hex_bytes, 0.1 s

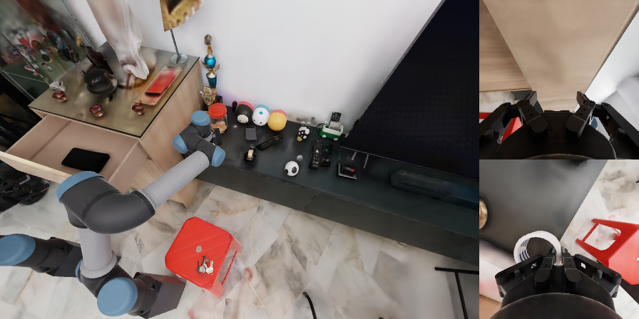R -172 933 606, -1 100 -1, 20 -1 -98, 11. L -850 776 369, 80 -7 59, -3 -100 -8, 85. Camera 1122, 0 85 53, 100 0 0

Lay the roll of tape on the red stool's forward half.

805818737800800800FF6800800800800800800003
